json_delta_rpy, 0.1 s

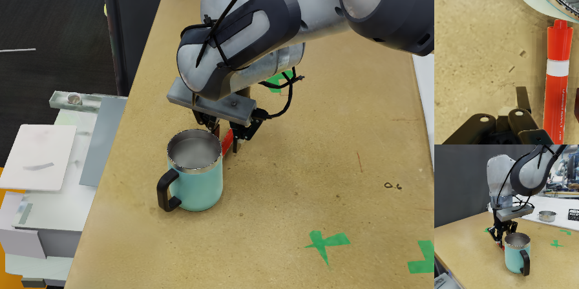R 580 286 33, -4 1 -100, 30 95 0, 38. Camera -189 199 860, 67 9 -73, 13 -99 0

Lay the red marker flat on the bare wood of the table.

{"arm": {"position": {"x": 0.0, "y": 0.1, "z": -2.3}}}
